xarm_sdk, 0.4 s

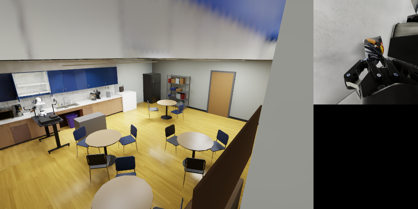R 738 124 88, -3 64 -77, -4 77 64, 36. Camera -5856 957 1906, 64 -71 -30, -74 -67 0
arm.set_servo_cartesian([737.8, 123.7, 88.1, 140.3, 0.2, -177.4])
arm.set_gripper_position(349)

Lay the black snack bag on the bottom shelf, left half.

arm.set_servo_cartesian([662.7, 124.5, 169.6, 142.2, -0.6, -186.1])
arm.set_gripper_position(352)
